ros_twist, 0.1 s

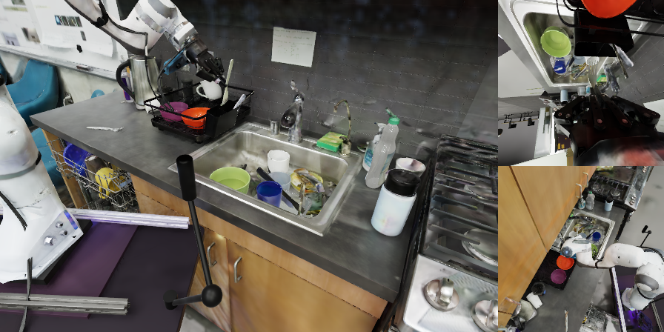R 447 407 379, 66 -17 -73, 36 92 12, 8. Camera 594 -501 644, -5 84 -54, 100 7 1

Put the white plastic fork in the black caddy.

twist: {linear: {x: 0.005, y: -0.003, z: -0.005}, angular: {x: 0.00, y: 0.00, z: 0.00}}
gripper: {position: 0.000}
